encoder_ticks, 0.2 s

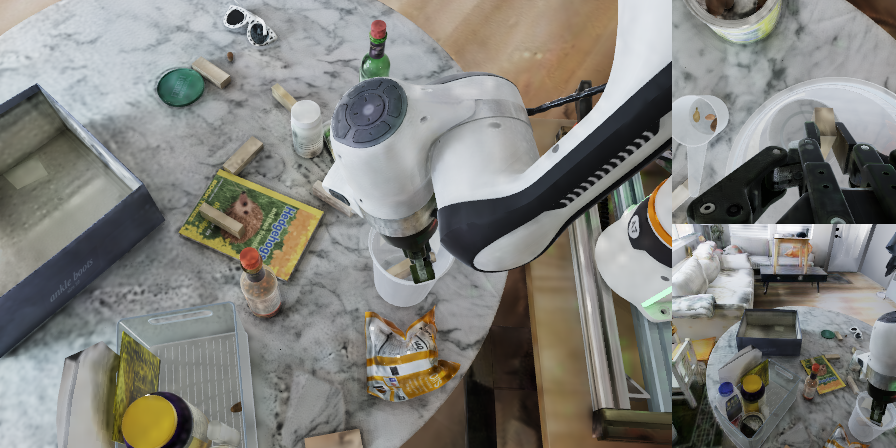R joints 9 -5 -1 -154 -2 136 -5, 336 45 95, -26 -5 -96, -23 97 1, 14. Camera 428 365 816, 3 -45 -89, -100 -7 0
2148,1992,2037,294,2030,3595,1995,14

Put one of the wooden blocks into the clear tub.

2147,1982,2036,290,2027,3593,1991,0
